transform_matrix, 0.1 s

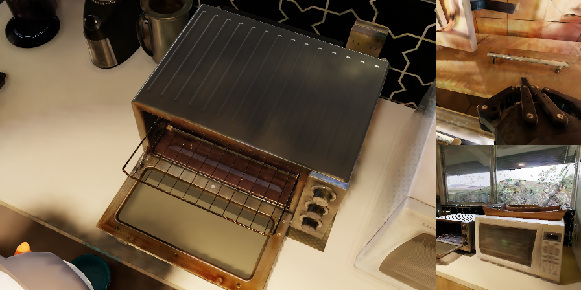R 469 -120 177, -18 -38 -90, 97 10 -24, 0. Camera 0 -143 1145, 28 -46 -84, -85 -52 0
matrix: -0.177 0.967 -0.184 0.469 0.918 0.096 -0.384 -0.120 -0.354 -0.237 -0.905 0.177; gripper: 0.000

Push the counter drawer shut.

matrix: -0.191 0.970 -0.150 0.481 0.911 0.118 -0.396 -0.180 -0.366 -0.212 -0.906 0.175
